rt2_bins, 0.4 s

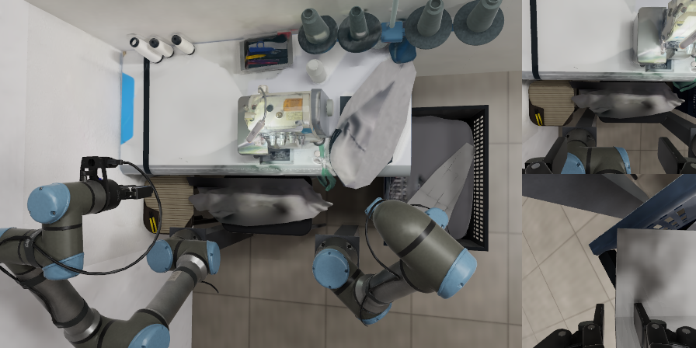R 28 -554 0, -42 26 -87, 75 -45 -49, 32. L 251 173 728, 10 0 -99, 0 -100 0, 87. Camera 270 -450 1655, 2 29 -96, 1 -96 -28

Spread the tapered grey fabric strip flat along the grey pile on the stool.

0 128 128 128 128 128 128 255 128 128 128 128 128 128 1
